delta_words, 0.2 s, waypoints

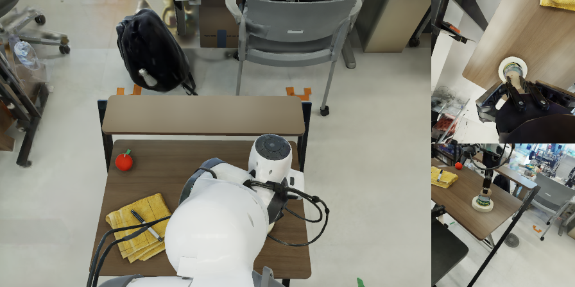R 114 929 337, 2 100 -2, -60 2 80, 29. Camera 1034, -1 86 51, 100 1 0

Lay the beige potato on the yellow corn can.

R left 2 down 1 away 2 tipaway 1 ccw 1 tipleft 1 close 29
